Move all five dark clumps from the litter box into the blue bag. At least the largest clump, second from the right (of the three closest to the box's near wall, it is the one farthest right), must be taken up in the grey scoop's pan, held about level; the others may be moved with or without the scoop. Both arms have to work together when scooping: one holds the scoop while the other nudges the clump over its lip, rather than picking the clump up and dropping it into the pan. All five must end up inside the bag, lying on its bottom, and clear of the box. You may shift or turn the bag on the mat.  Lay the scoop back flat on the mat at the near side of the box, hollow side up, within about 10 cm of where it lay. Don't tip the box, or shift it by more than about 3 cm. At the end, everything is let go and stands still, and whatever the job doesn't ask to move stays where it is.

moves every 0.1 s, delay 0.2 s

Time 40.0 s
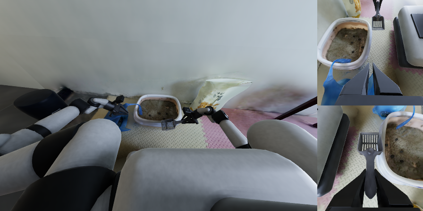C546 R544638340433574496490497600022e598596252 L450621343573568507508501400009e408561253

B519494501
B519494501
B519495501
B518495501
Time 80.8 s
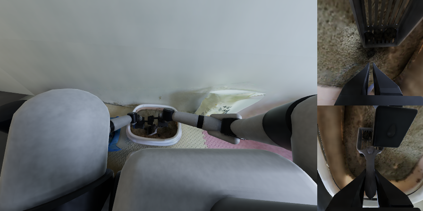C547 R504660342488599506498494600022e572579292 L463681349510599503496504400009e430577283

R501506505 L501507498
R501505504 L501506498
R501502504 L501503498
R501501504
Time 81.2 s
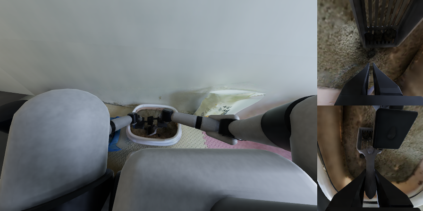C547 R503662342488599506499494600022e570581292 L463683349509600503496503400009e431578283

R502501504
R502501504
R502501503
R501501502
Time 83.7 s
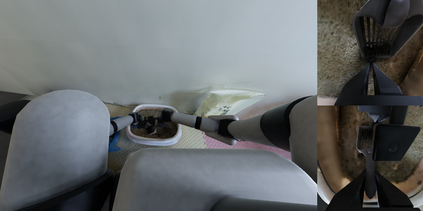C547 R503663344488599507499493600022e570581292 L470683350520598502497502400009e433580283

L508505496499499488500
L506505496499499490500
L505504496499499494500
L505503496499499497500
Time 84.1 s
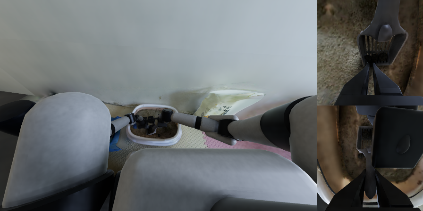C547 R503663344488599507499493600022e570581292 L475682350537593501495503400009e432582281

L502496497
L500490497
L486491499500500506500
L473496499500500513500
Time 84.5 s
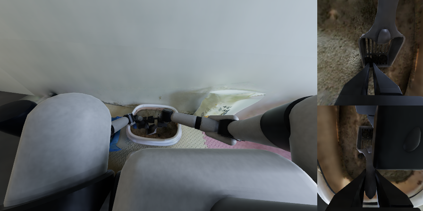C547 R503663344488599507499493600022e570581292 L477680349543590501496503400009e431582280

R506498501500500504490 L480492498501498511500
R511495502500499509490 L492487495501496507500
R521493504499498514490 L498487489500494505500
R526494504498497516490 L497488488500492504500
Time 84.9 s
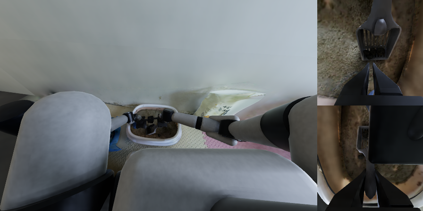C547 R503662344484598507498493600022e572581290 L471677348531595501497502400009e427577280

R527498503497497516490 L498492491501493504500
R523502501497498516490 L499496493501494504500
R519505499497498517490 L507497492500495503500
R518507499497497517490 L511497493500495503500
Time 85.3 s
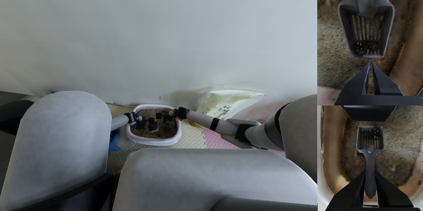C547 R510659346464593504496494600022e584581285 L471673343526597502505501400009e423574278

R514507499497498510490 L507498497501497502500
R514508499497499507490 L509499499501498501500
R508503500497498509490 L511499498501498501500
R511503502498499508490 L513499497501498501500
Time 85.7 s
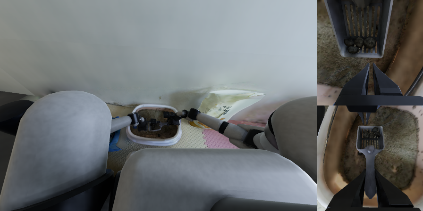C547 R517660347444583499492496600022e591582279 L473672340521598502511500401009e423574277

R508504500498500505490 L509499499
R505502499498499503490 L507500500501498501500
R507500500499498503490 L507500499
R508498502499499503490 L510500498501498501500
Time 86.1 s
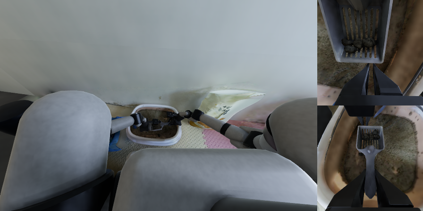C547 R519661347436577496491497600022e591583278 L477671338519598503514500401009e424575278

R508498502499499503490 L509500498
R507500501 L508500498500498501500
R505501501 L505501499
R503501499 L503501500
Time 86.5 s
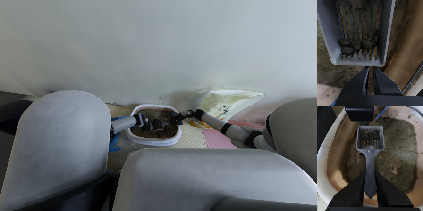C547 R521660348433574494488497599022e591583278 L479671337517599503516500401009e426576278

R502500500
R502500500
hold
hold
hold
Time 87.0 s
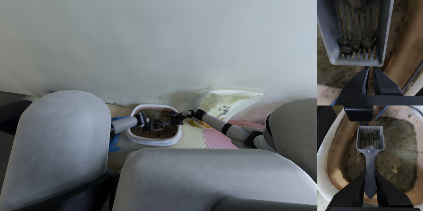C547 R522660348433574494488497599022e591583277 L480671337517599502517500401009e426576279

R510498502500497500490 L505502497500499501500
R519495504500495500490 L510504494500497502500
R523496506500496498490 L515505494
R521496507501497496490 L515505497500498501500
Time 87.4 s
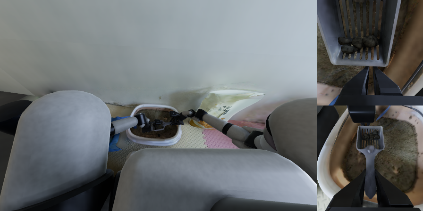C547 R524659347432573492485498599022e592583278 L480671337515599503519501402009e427577279

R516495505503497492490 L511508496
R515494504504497488490 L511508498
R514492503505497485490 L507509498500499501500
R510490504507498484490 L506509498
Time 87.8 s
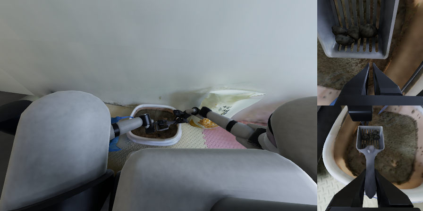C547 R532658349439578490482499598022e594579279 L486672335514599504521500402009e430579280

R506491504508498482490 L507509498499499501500
R505493503507498481490 L507510498
R501494502507498482490 L508511499500499501500
R498495502508498482490 L508512498
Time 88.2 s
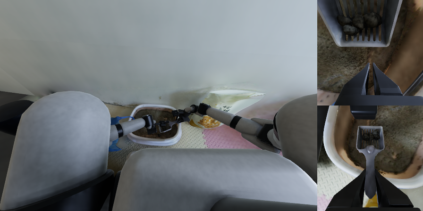C547 R536655348459591493478497598022e597573280 L489674335513599503522500403009e433582280

R494500502507498484490 L509513498500499501500
R489502502506497487490 L509513498
R489506501505498491490 L508514498500499501500
R491508501504498494490 L506514499
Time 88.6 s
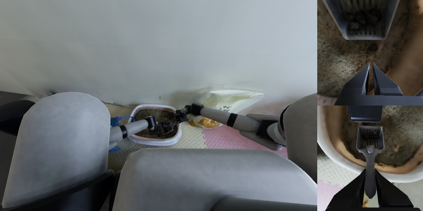C547 R536656348483599500476496597022e595570283 L492678335512599503524500403009e436585281

R495509501503499495490 L504513500
R497508501502499496490 L504511500500499501500
R498507502502499496490 L505510501
R498505502502500497490 L503507501
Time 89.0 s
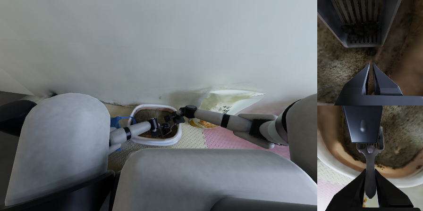C547 R533658347490599503473494596022e592571285 L494682334511599502524500403009e440587281

R499505502 L500506501
R500506502 L499506501
R500508502 L499506502
R499506502 L500505501
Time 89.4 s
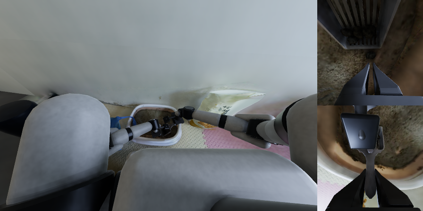C547 R532660347493600504473494596022e590572285 L495684334510599502525500403009e442589281

R498503501 L500504502
R499502502 L500503502
R499501502 L500502501
R499501502 L499502501
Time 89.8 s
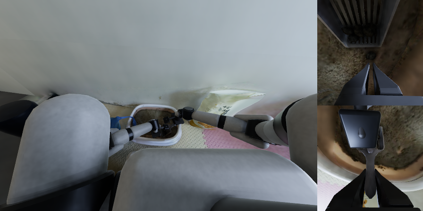C547 R533662347494600504474495596022e589573285 L495685334510599502525500403009e442589281

R499501502 L499502501
R499502501 L499502501
L500502501
R500502500
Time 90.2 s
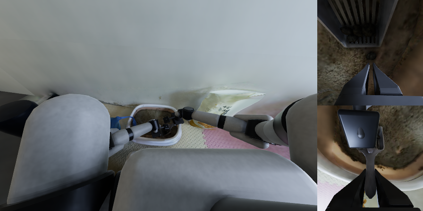C547 R532661348494600505473494596022e589573286 L495685334510599503525500403009e443589281

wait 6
R500502500 L500504500
R500502500 L500507500
R500503500 L500507499
R500503500 L500505499
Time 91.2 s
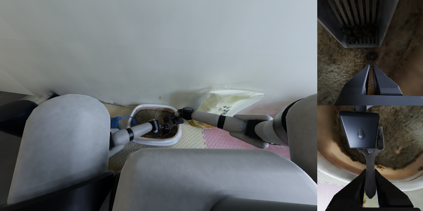C547 R532662348494600505473493596022e589573286 L495686334510599503525500403009e443589281

R500503500 L500502500
R500503500
R500502500
R500502499
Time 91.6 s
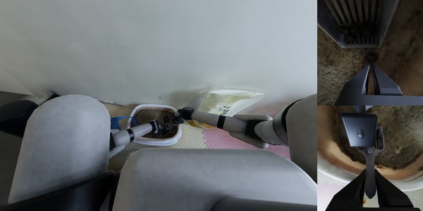C547 R532662348494600505473493596022e589573286 L495688334510599503525500403009e444590281

R500502499
R500502500
R500502499
R500502499
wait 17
L500503500
L500504500
L501503500
L501503500
L500503500
L501503500
L500502500
L500503500
L500503500
L500503500
L505499500
R500502500 L509496500
R500502500 L513496502
R500502500 L514499502
L513501503
R500502500 L509503502
L509502502
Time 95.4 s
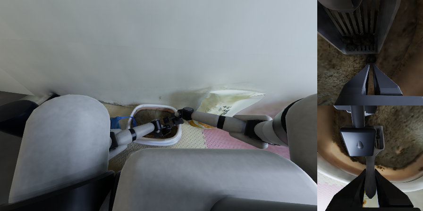C547 R532662348494600505473493596022e589574286 L499687334511599503526500403009e446591282

L510502502
L510501502
L512500502500501497500
L514497502501501492500
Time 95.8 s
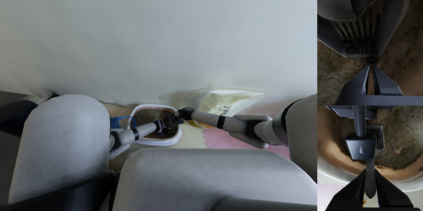C547 R532662348494600505473493596022e589574286 L500688335509600503527500404009e448591282

L516495502502502489500
R498501499 L515494501503501487500
R498501499 L517493502504501485500
R497501498 L518495503504501484500
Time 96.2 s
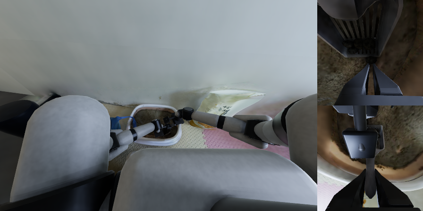C547 R533662348495600506473493596022e589574286 L501687336516599504526500403009e446592281

R497501499 L514498501503500486500
L501504497501499493500
L500505495500500495500
L505501498501500492500
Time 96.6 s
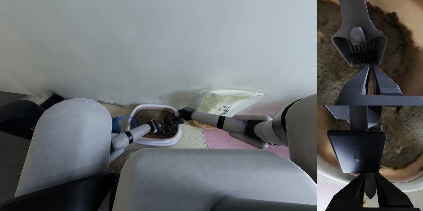C547 R533663348495600506473493596022e589574286 L507684338535593510525501403009e442593277

L503500500501499494500
L499503498
L501502497
hold
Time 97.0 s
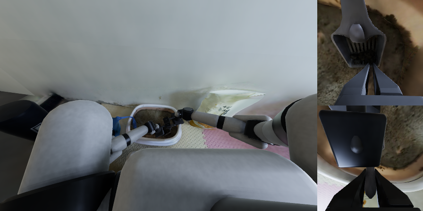C547 R533663348495600506473493596022e589574286 L508685337541590511525501403009e441594274

hold
hold
hold
hold
hold
